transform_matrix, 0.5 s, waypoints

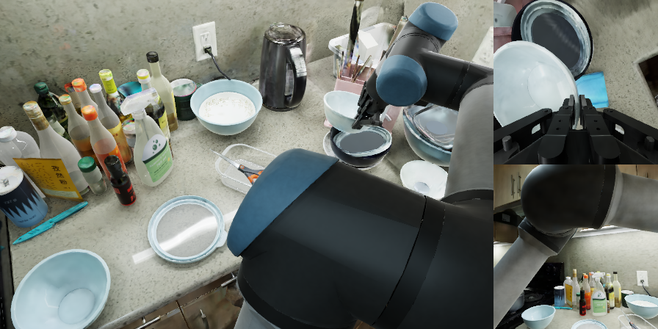R 613 -492 201, 24 10 -97, -88 45 -17, 6. Camera 143 2 766, 60 -26 -76, -39 -92 0
matrix: -0.420 -0.876 0.237 0.613 -0.887 0.451 0.095 -0.492 -0.190 -0.171 -0.967 0.201; gripper: 0.006

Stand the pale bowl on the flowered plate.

matrix: -0.315 -0.913 0.259 0.754 -0.948 0.317 -0.032 -0.301 -0.053 -0.256 -0.965 0.212; gripper: 0.000
